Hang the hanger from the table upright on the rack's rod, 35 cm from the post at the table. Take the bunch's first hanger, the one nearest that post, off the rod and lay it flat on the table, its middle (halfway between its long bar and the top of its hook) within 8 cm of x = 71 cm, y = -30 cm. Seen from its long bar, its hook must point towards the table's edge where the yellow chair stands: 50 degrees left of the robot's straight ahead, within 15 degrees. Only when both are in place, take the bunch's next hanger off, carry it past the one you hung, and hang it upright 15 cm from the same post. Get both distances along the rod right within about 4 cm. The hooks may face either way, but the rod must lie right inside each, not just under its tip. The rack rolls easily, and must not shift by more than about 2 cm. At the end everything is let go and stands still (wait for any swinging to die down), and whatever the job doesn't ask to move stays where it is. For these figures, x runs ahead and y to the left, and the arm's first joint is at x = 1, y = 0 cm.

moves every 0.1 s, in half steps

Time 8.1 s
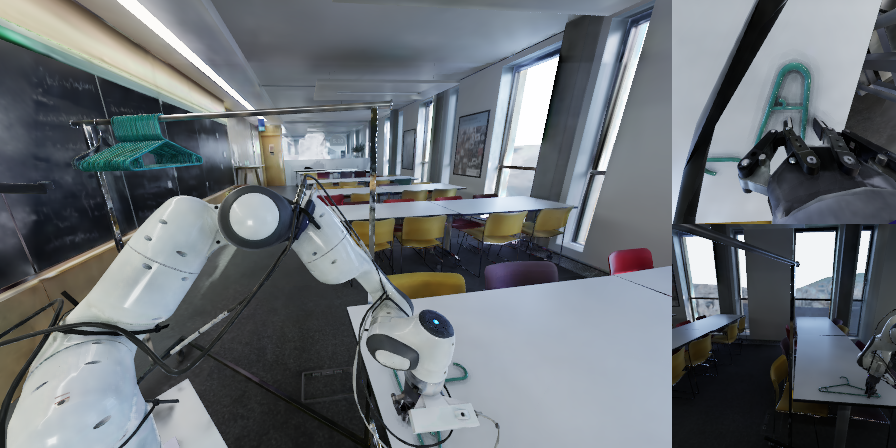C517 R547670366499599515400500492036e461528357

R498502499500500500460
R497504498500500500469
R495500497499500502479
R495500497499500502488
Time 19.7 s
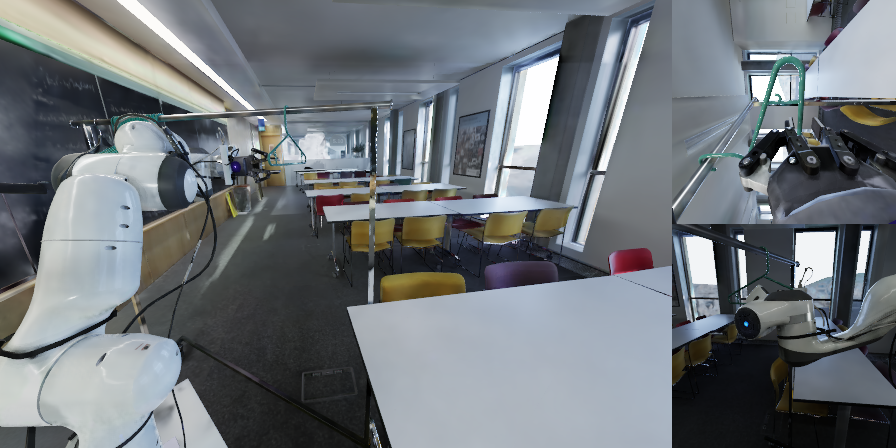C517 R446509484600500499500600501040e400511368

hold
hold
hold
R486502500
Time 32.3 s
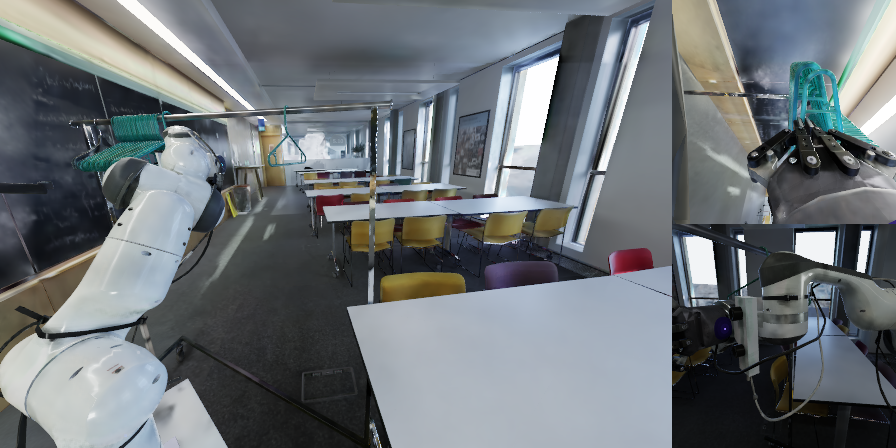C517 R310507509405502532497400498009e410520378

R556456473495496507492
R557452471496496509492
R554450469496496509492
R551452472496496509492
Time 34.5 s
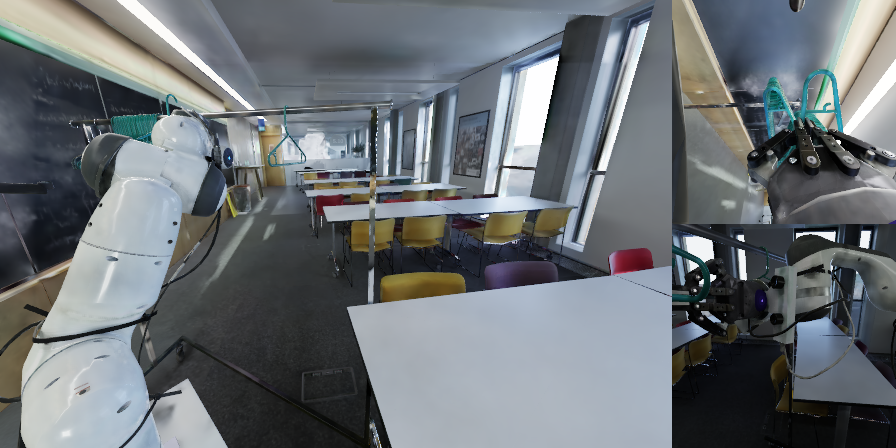C517 R320492492404491527509400500009e417507362

R504554383494508481492
R512572403492512477492
R518584429492514477492
R549608427487518474492
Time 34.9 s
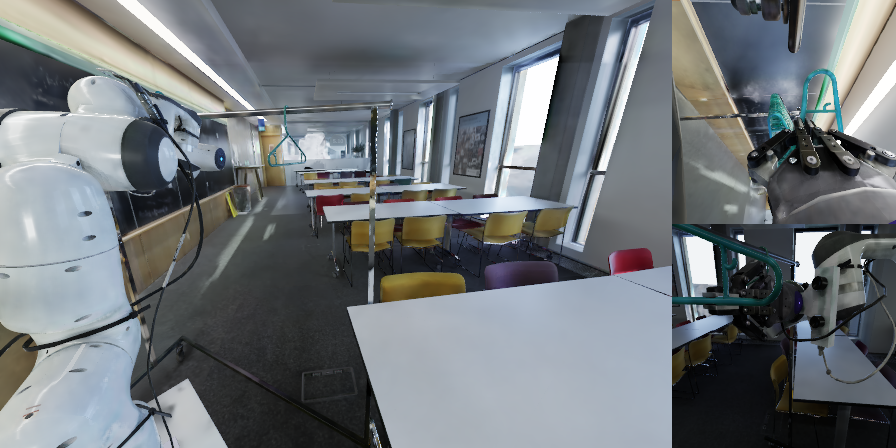C517 R320494476404492526509400502009e408497343

R575638425483524466492e277504348
R592650415482526460492
R595638403479528461492
R599632401477526467492
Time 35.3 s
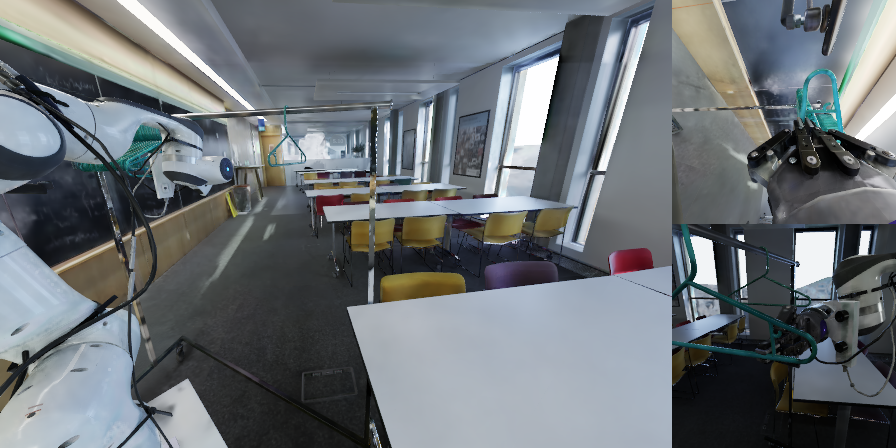C517 R335517466407510535494401510009e383497325

R606634401475526473492
R611638402474524474492
R611644402471522475492
R612646400470520474492e454528426
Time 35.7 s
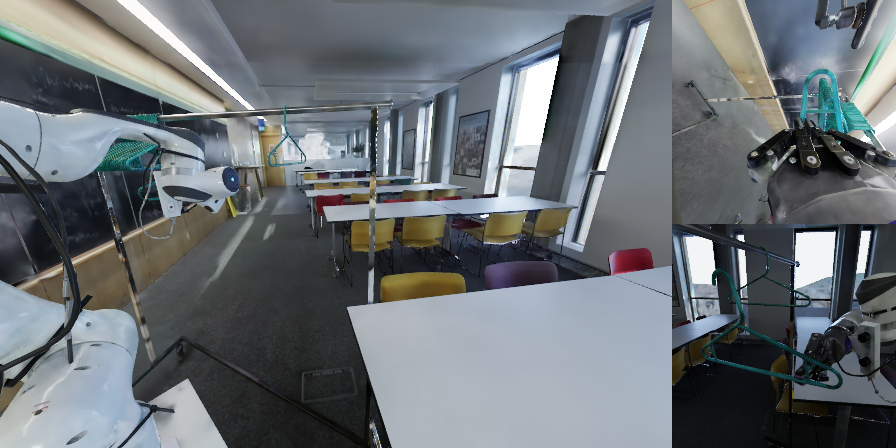C517 R351534456413522544485403519009e372501314

R612644400470520474492e464526433
R614638401468518475492
R615634403470518476492
R620630406470518476492
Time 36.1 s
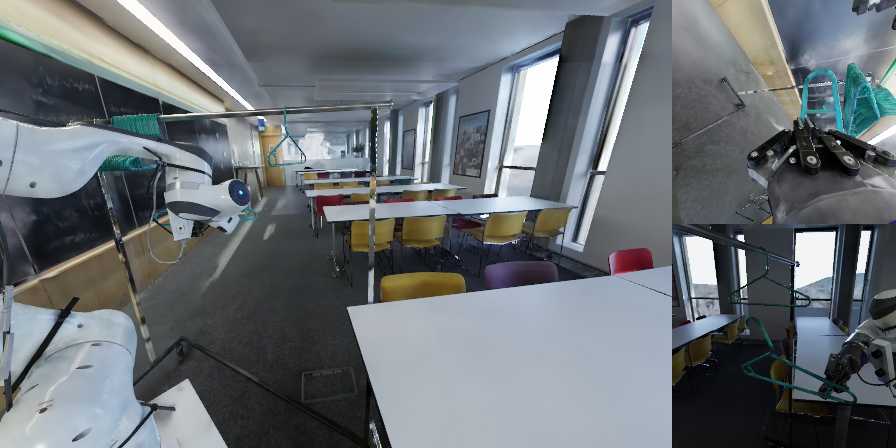C517 R371556442422539549477409535009e367504307

R624626407471518475492
R632622410471518475492
R640618413472516473492e492504501
R646614414472516473492e502496514
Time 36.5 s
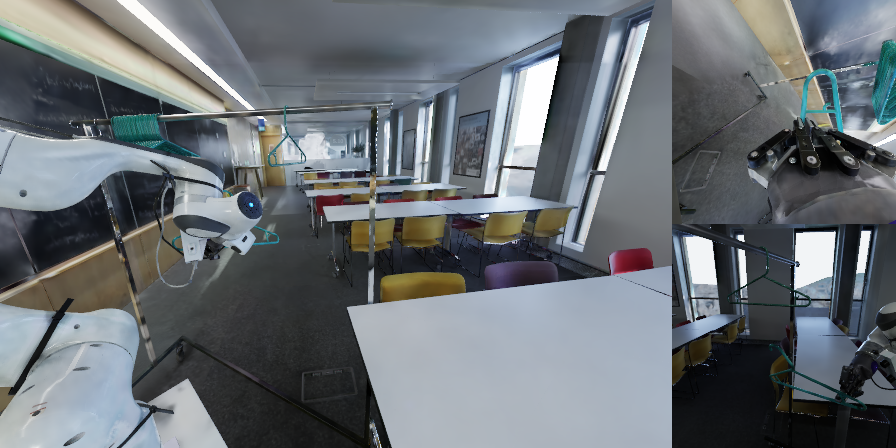C517 R391573430432553550472417549008e364506306

R651612418472516473492
R656608424474516472492
R659608426474516472492
R663604429472516473492
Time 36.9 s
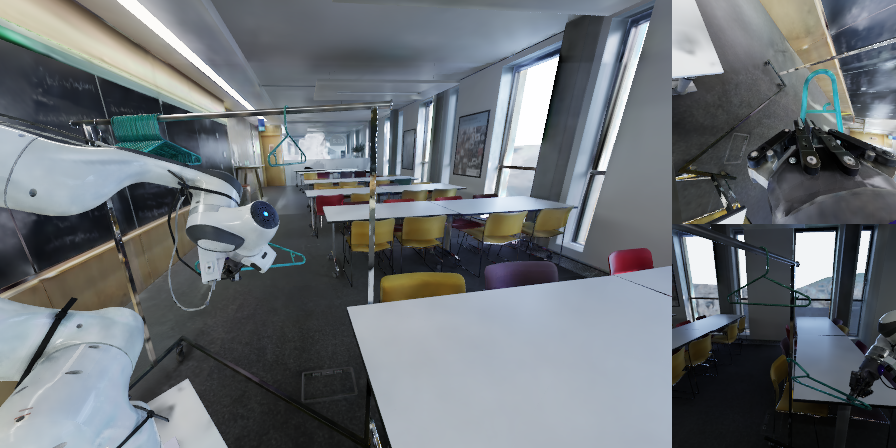C517 R413588418444566550468427561008e365505311

R667602429473514476492
R670596432473514476492e588454559
R672594433473512479492e605450559
R673590436473512479492
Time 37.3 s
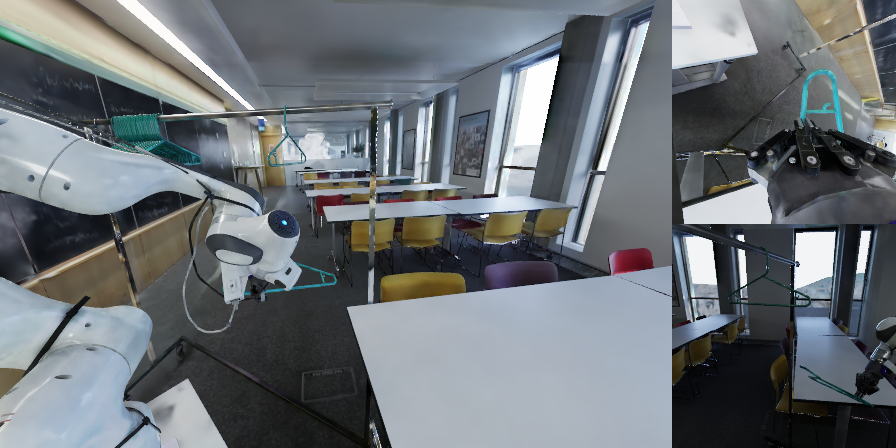C517 R434600409456576547468437571008e370502318

R677586439473512479492
R681582444473510479492
R684580446473510479492
R685580449475510480492
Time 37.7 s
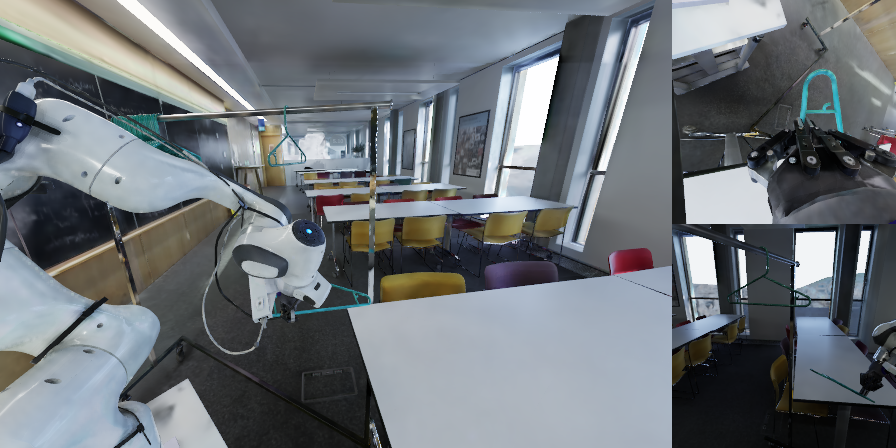C517 R459611397469586541470450581008e384497325

R684582451475510480492
R684582454475510480492
R685582456475510480492
R687582460474512482492
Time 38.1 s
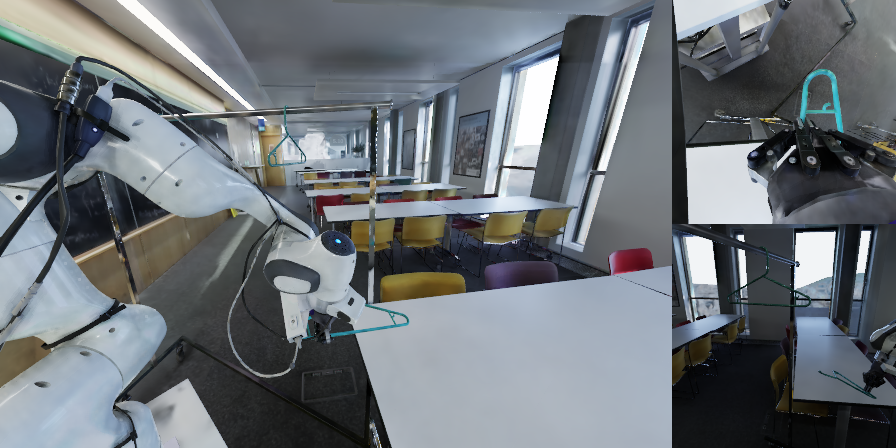C517 R484622386482593532471463588008e404494329

R687582463477514481492
R690582467477514481492
R691584468479516481492
R692584467481516479492
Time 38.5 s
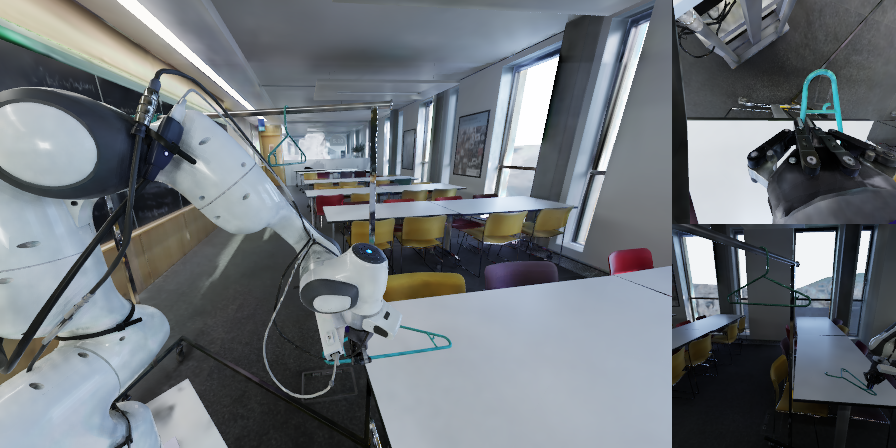C517 R512633375495598519476480595008e429497327

R695586466481516479492e665568501
R695588466479516478492e656578515
R696588469479516478492
R671580483481514479492
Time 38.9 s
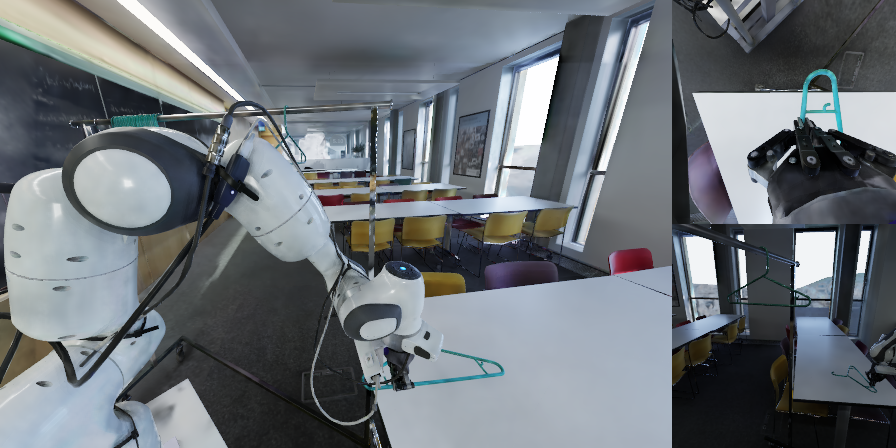C517 R537643365505599509484492598008e448505326

R649570493484510481492
R603550507489506485492
R567532520492500487492
R539518525495498489492
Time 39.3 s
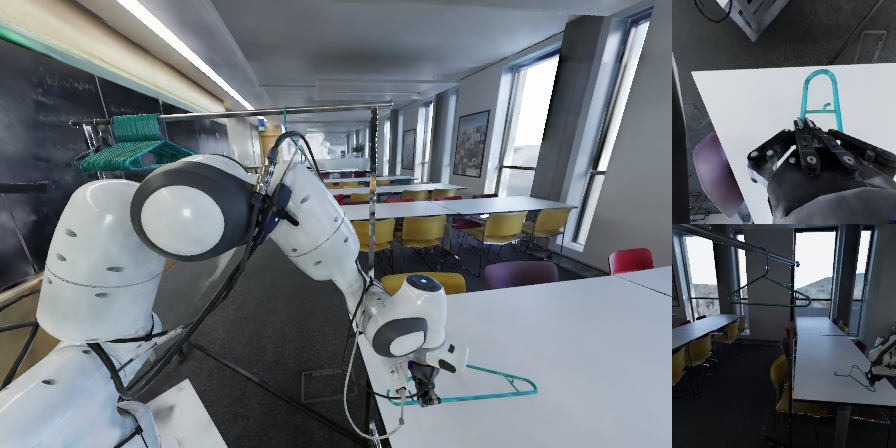C517 R550650361509600504489497599008e458512328

R525510527496496492492
R519506525496496492492
R518506523496496492492
R515508520497498493492
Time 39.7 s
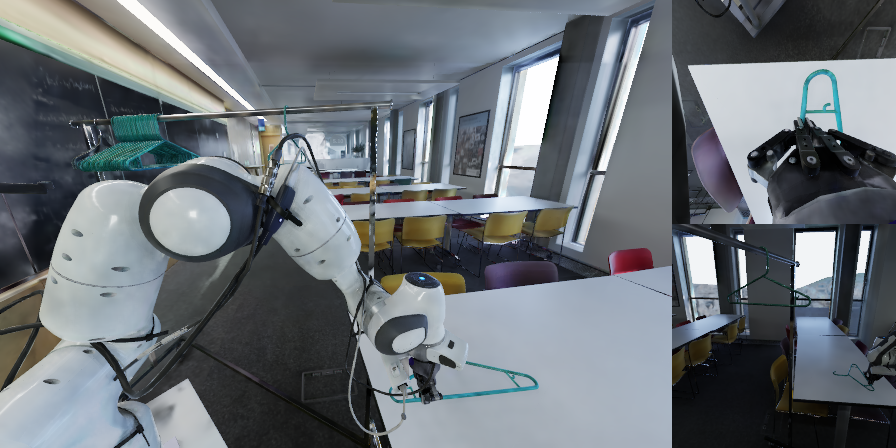C517 R552650363511599503488498599008e459513330

R510510514
R507508505
R504504498
R502500497
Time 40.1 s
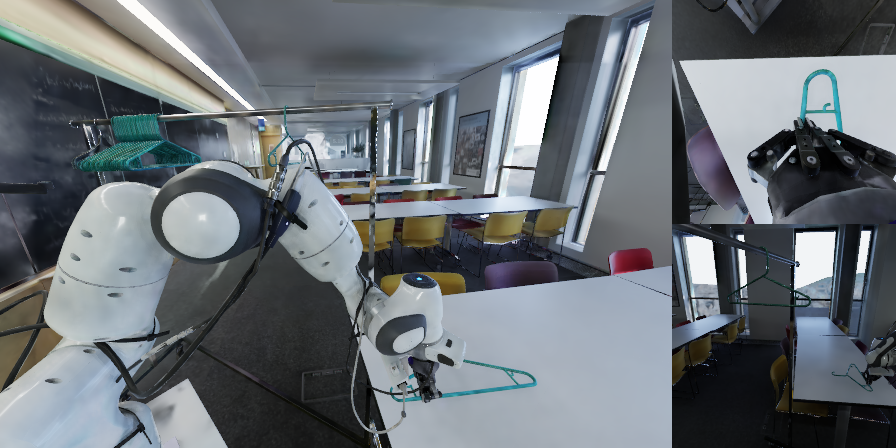C517 R553651365513599503488499599008e460514331

R500498497
R498496499
R497496500
R497496500
R497498500
R496498499
R496498499
R496498499
R496498499
R496498499
R496498499
R496498499
R496498499
R496498499
R496512499
R496526499501500498492
R497542500
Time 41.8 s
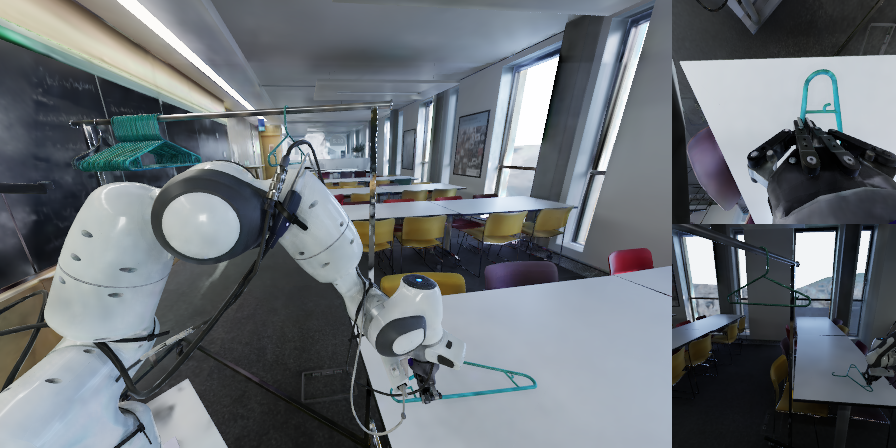C517 R553652365513599503488499599008e460515331

R502558501501500496492
R504566501
R507568500501500496492
R510552500
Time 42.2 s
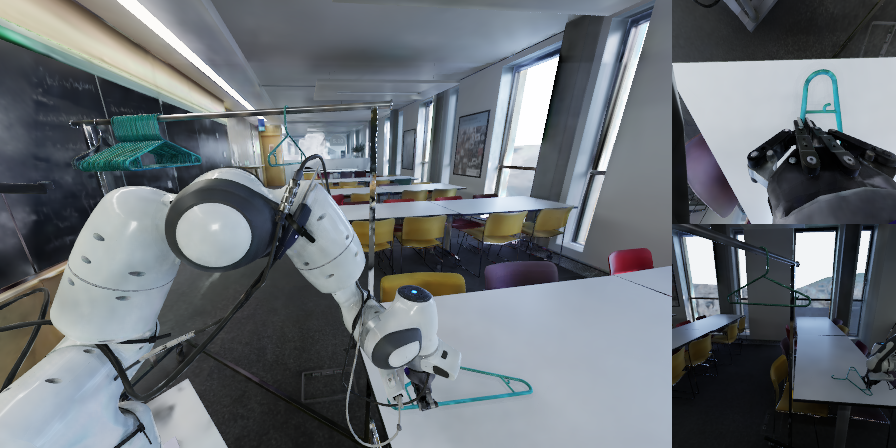C517 R552659365514599504487498599008e463517331

R511544498
R513538499498500496492
R513530499
R513530499
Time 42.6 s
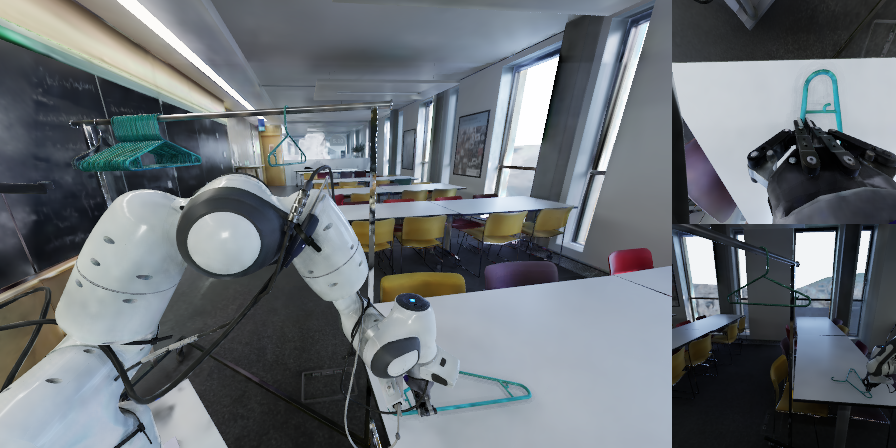C517 R552662365515599504487498599008e465519331

R512532501
R513528502
R513528502498500496492
R514526500
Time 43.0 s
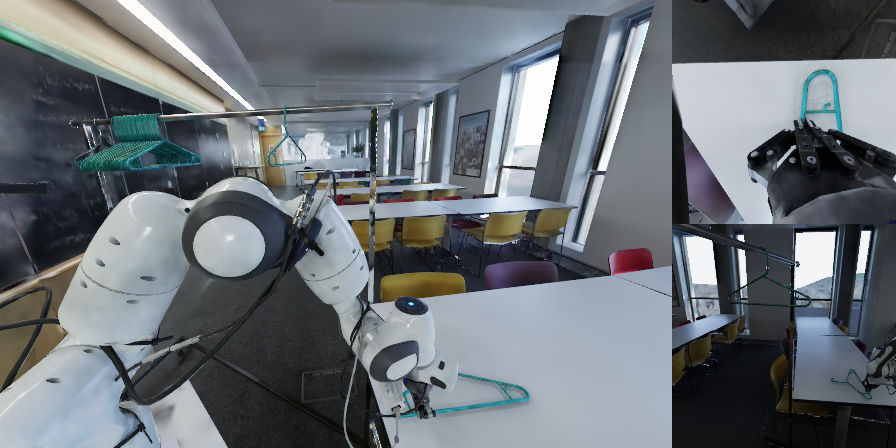C517 R551665365515599504487498599008e466521332

R514526500
R514526500
R514524500
R514522500
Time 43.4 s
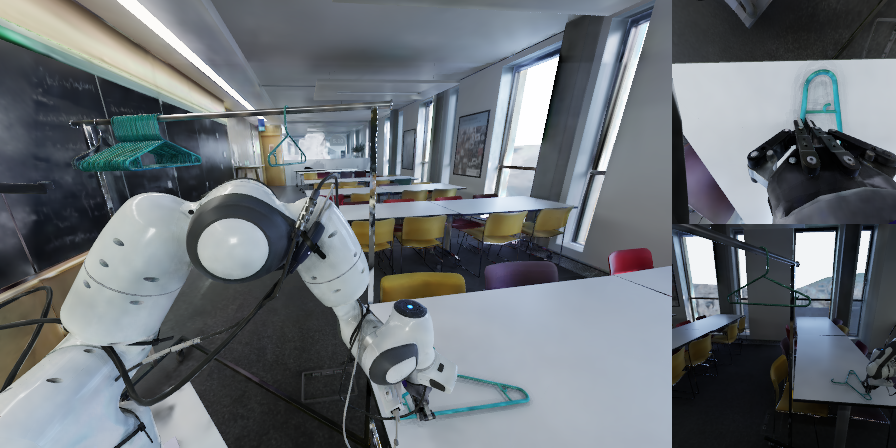C517 R551666365515599504487498599008e467521332

R514520500
R516518502
R516518502498500496533
R516516502498500496533
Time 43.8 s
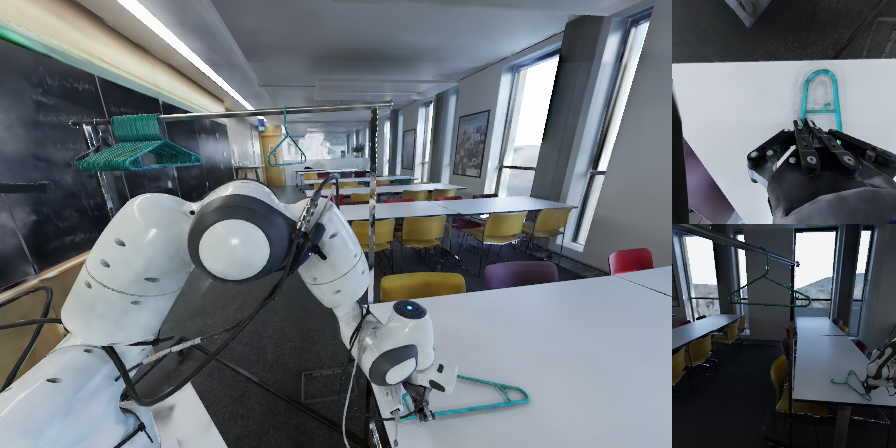C517 R551667365516599505487498599014e467522332

R514516500498500496532
R512516501498500499523
R509514501498500499513
R507508500
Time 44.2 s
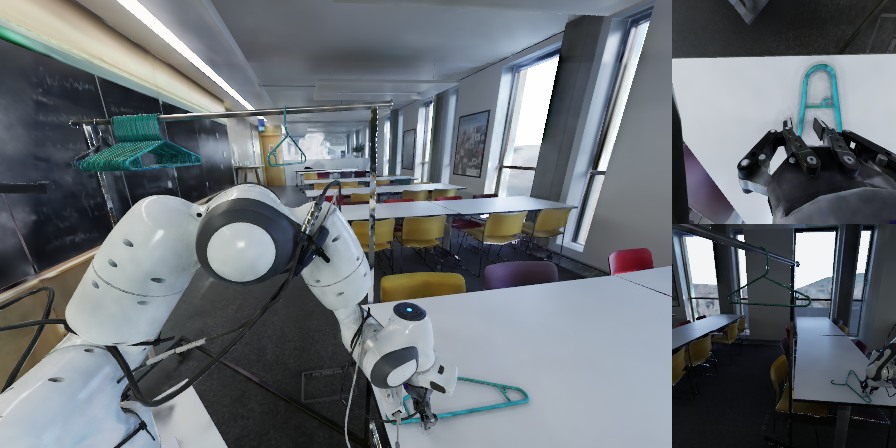C517 R553669365517598504487499599042e468523334

R504502498
R501498498
R498496499
R498496499
R496496499
R496496499
R496496499
R496496499
R496496499
R496496499
R496496499
R496496499
R496496499
R496498499
R496498499
R496498499
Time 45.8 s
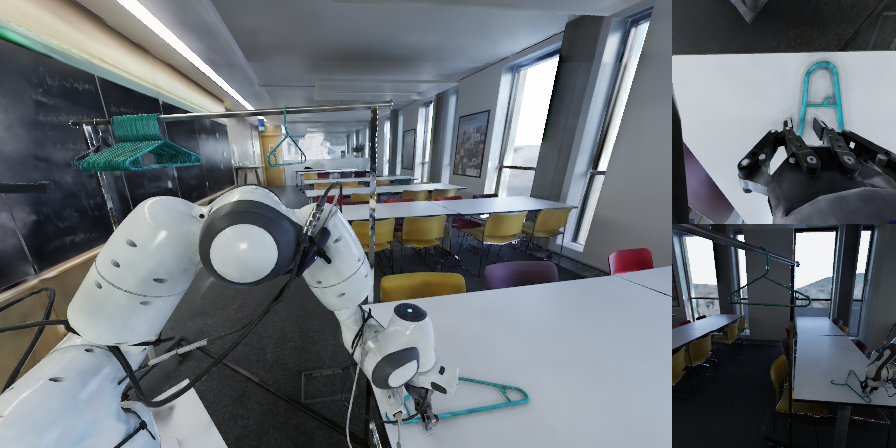C517 R553669365517598504487499599041e468524334

hold
hold
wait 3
R500476500
R500448500
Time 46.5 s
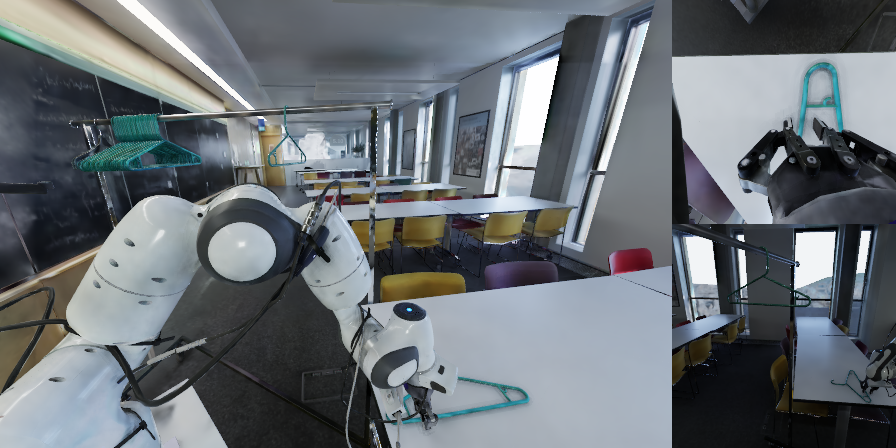C517 R553668365518598504487499599041e467522334

R476406510503498502500
R446374518507496507500
R395370534512494514500
R355378542517490517500
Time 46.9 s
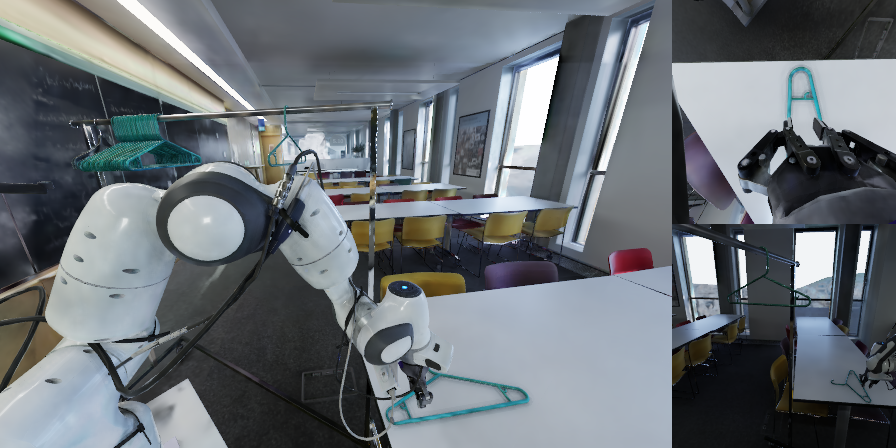C517 R550655369518598507487496599041e461515331

R327394547521486519500
R315406548521484519500
R313410547521482519500
R316410546522482518500
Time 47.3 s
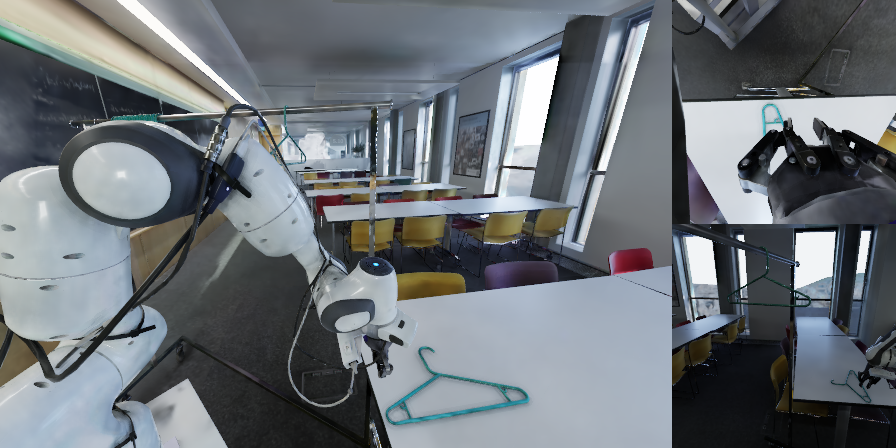C517 R523640380506598520482482597041e440501328

R320408547521482515500
R325406548521482515500
R327402552522482513500
R330400557524482512500
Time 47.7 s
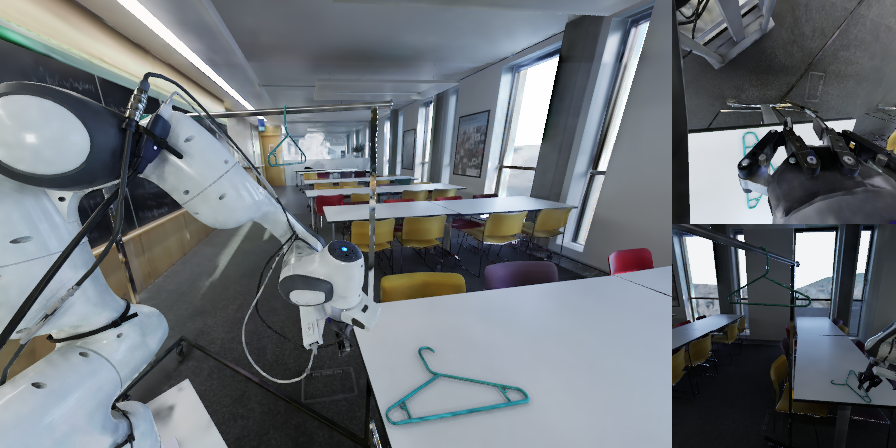C517 R497629387495595529479470593041e416495330

R332398565526482511500e305496478
R330396571527482510500e311510460
R329396573530482509500
R328394574532482510500
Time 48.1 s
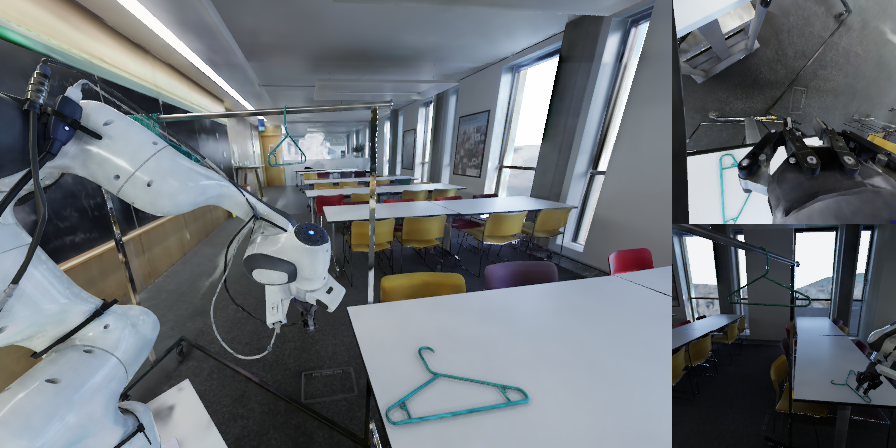C517 R472617397486592538475460588041e391495326

R328394574534482511500
R329394576534484511500
R328394577532486513500
R327392579534486514500
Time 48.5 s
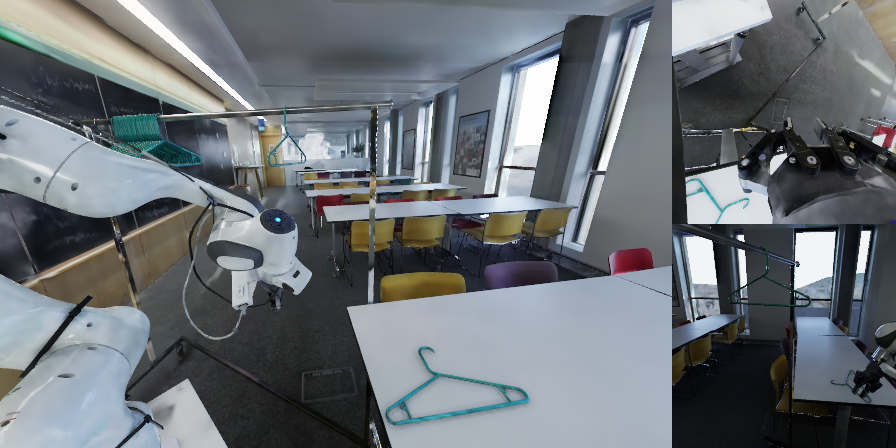C517 R448605406477585547471448581041e372501315

R328390582533486516500
R326390583533486516500
R328388584533486519500e456550396
R327388589533486519500e475542404
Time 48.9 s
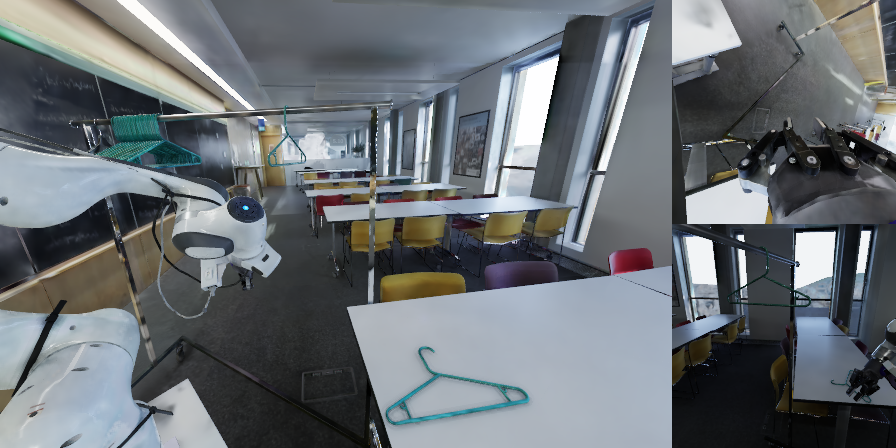C517 R427593415469578554470438573041e361508303

R326388590532486520500
R327388593532484520500
R330386598532484520500
R334384603532484520500
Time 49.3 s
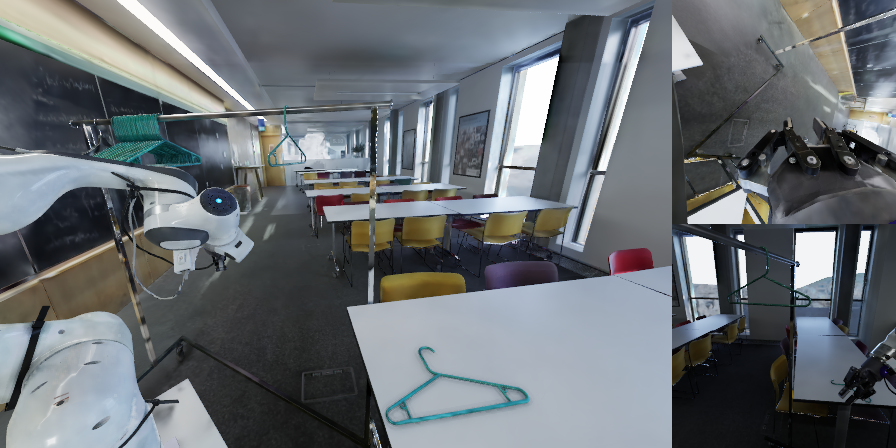C517 R400578427458566562472425560041e360514290

R337380610531484522500
R341380615531484522500e542466513
R342378621531484522500e550452530
R342378626530484524500
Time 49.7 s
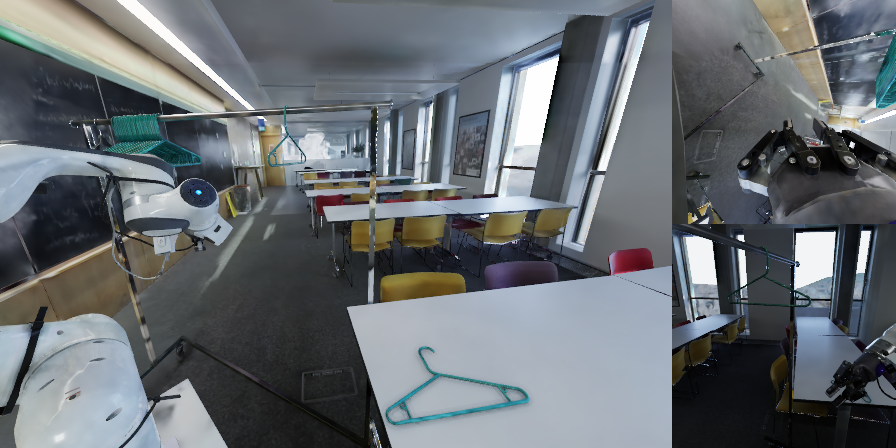C517 R379564439449553567474416547041e362513289

R343378632530482526500
R347378637530480526500
R353376643533480526500
R361372649533480526500
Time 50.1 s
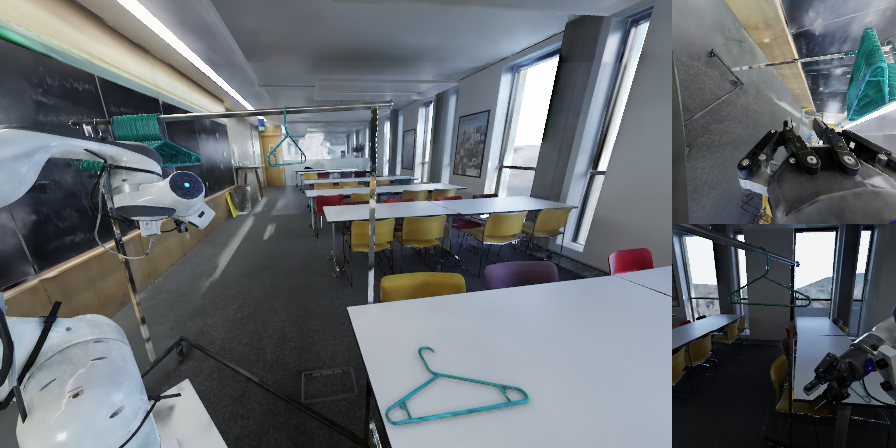C517 R357550453439540569479409535041e366508296

R367368654535480527500e585428640
R372364657536480528500e597430654
R373358660536480528500
R374356661537480531500
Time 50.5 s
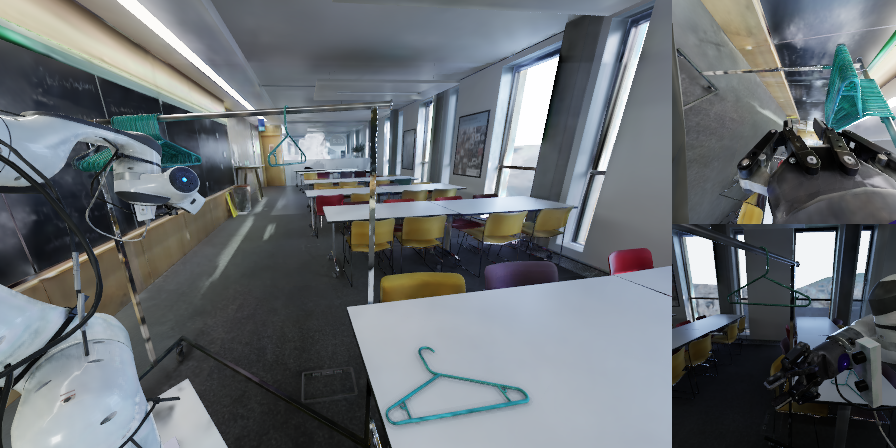C517 R341538467432528567483404523041e372501308

R377350661537482534500
R388354646536482533500
R422358624530486534500
R430358624527488534500
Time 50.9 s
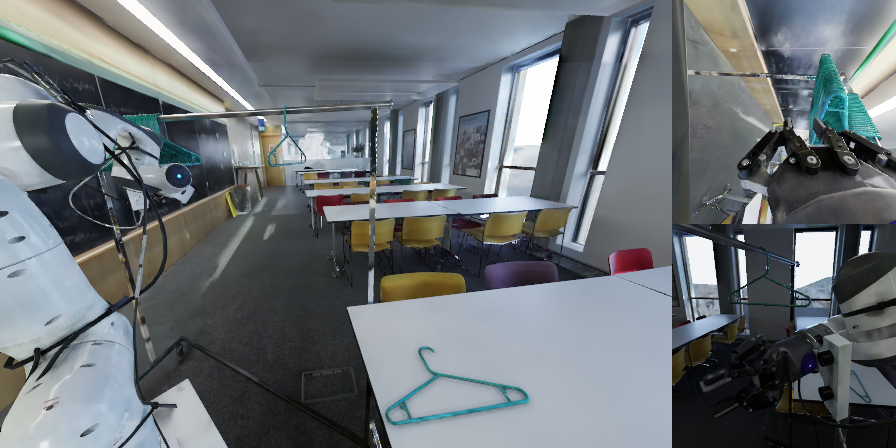C517 R318524483424516564486401508041e392497334

R433370636523490536500
R437412634517494532500
R443460629509498526500
R467490602505500518500
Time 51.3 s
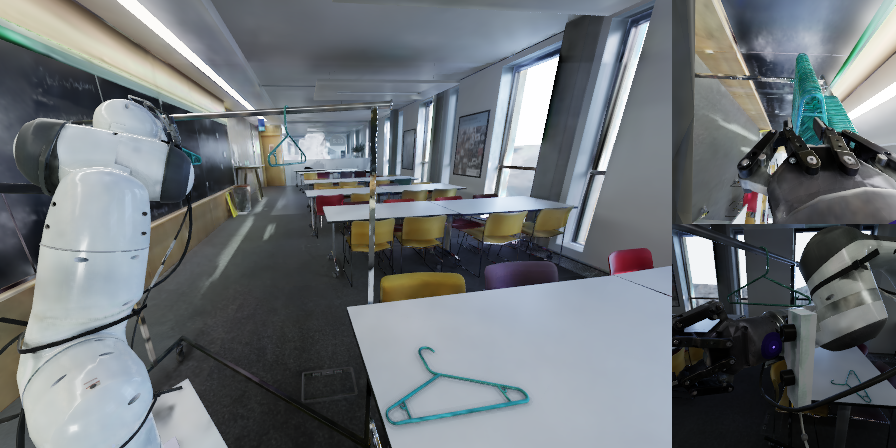C517 R307512495420504560496400500041e407503356

R489492575502504514500
R505482552503506510500
R514474539504506508500
R517474532505506506500
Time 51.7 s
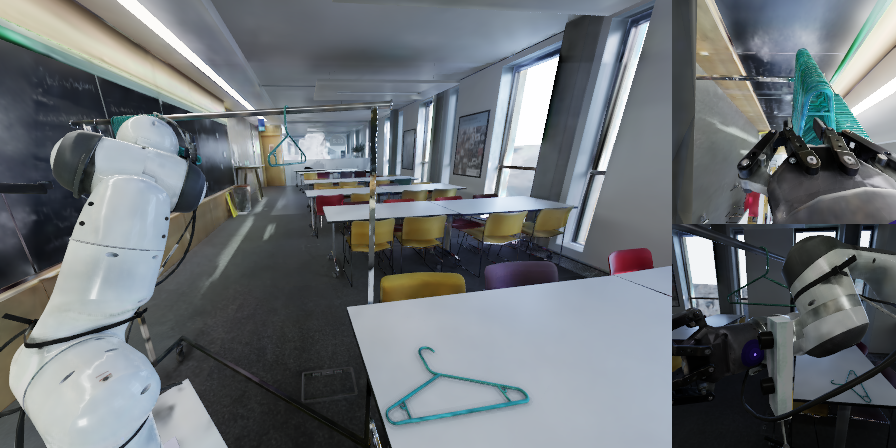C517 R305513500420501560499400500041e408508364

R516480529504506505500
R513488526504504505500
R508494520
R504500512
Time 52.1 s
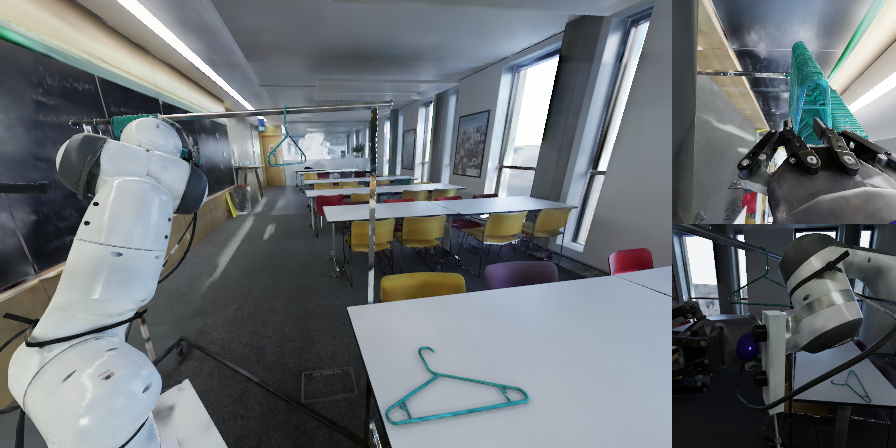C517 R307511502421499561500400499041e408509366

R501500506
hold
R499496494
R499496494
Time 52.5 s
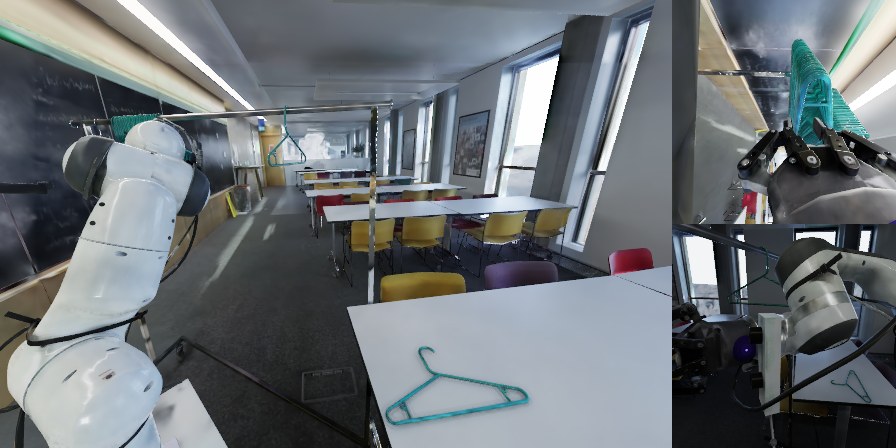C517 R307511504421498561501400498041e408510367

R500496493
R502498494
R502498494
R502498494
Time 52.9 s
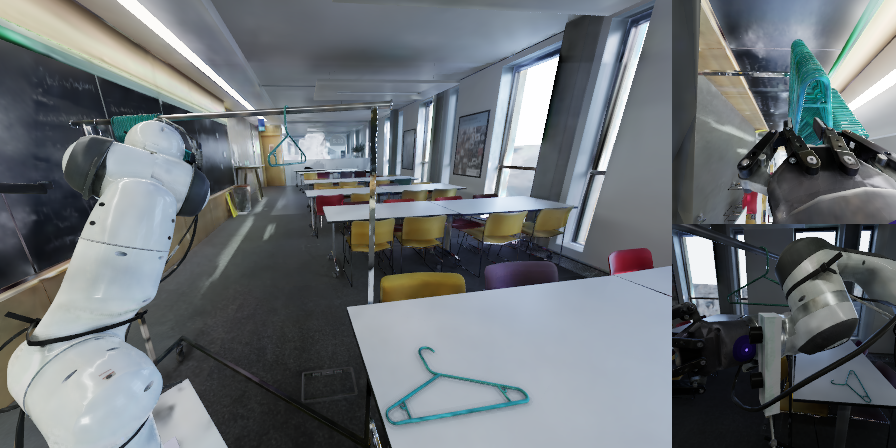C517 R307511504421498561502400498041e408510367

R502498494
R501500496
R502502497
R504506498
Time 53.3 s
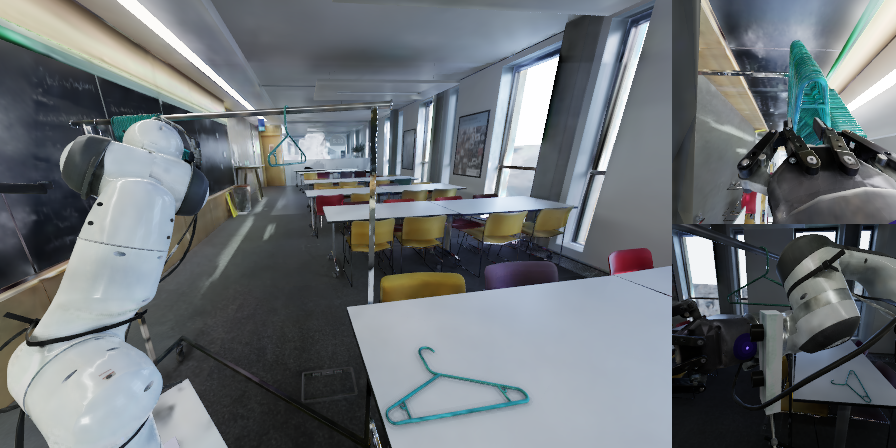C517 R307510503421498561501400498041e408509367

R504506498
R503508500
R503506500
R503504500
hold
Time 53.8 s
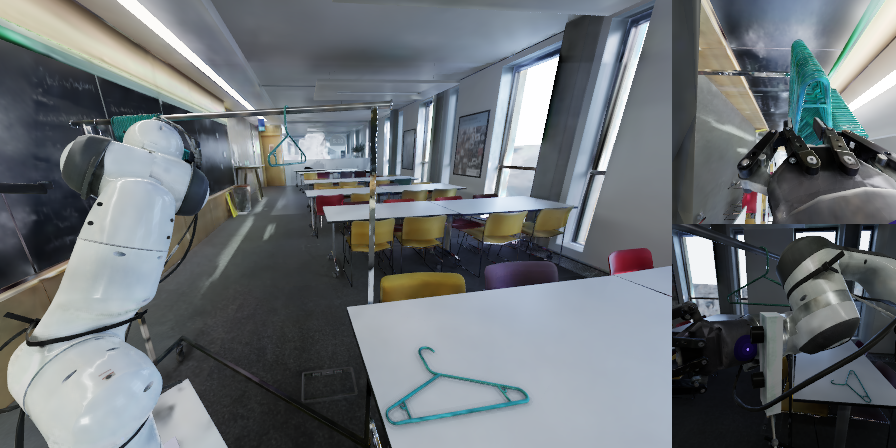C517 R307511503421498562501400498041e408509367

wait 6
R493500503
R488502506500502500500
R479504512
R470506518501504498500
R466504525
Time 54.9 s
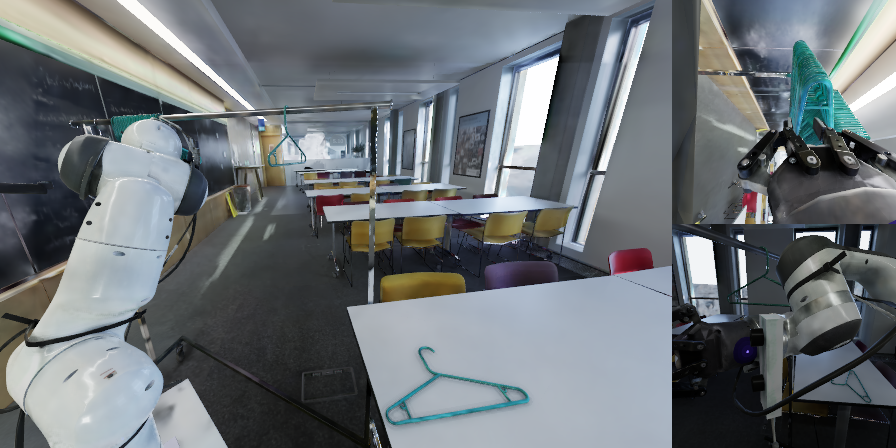C517 R306512503421499562500400499041e407509367

R465500529
R471498531
R476500534
R479502537
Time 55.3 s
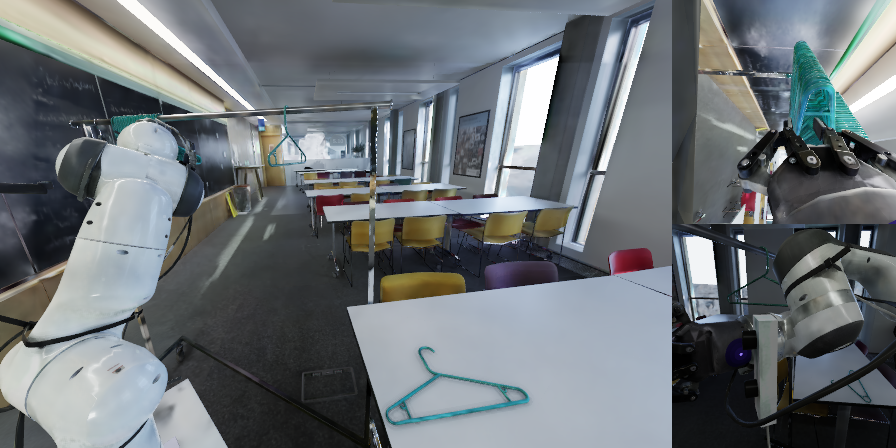C517 R302511504422499562499400498041e404511368

R484504533
R483506532
R484506530
R482504529
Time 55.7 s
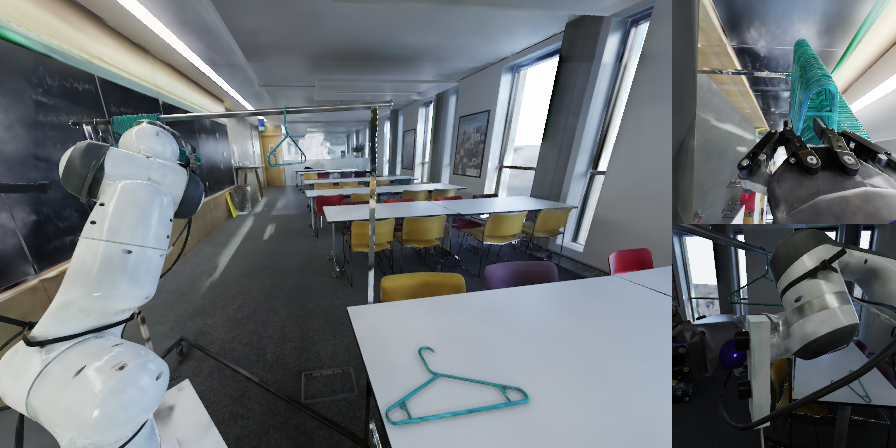C517 R301511505422499562499400497041e403512370

R482504529
R483506527
R484506526
R488508524
